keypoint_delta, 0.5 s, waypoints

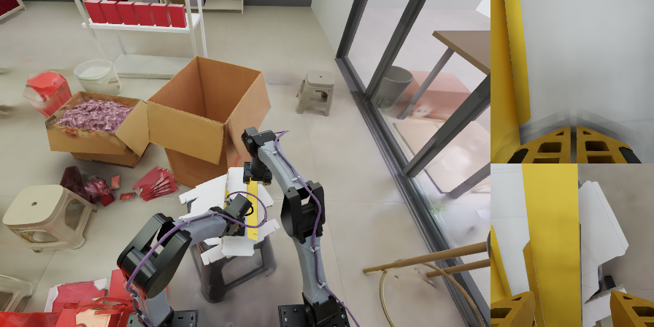R 56 728 505, -1 100 8, 100 2 -6, 48. L -32 838 371, 6 93 37, 100 -3 -8, 0. Camera 1345, 1 77 63, 100 -2 0

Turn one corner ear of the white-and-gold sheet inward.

R501500499510502498501499498 L495521494491507482491506482
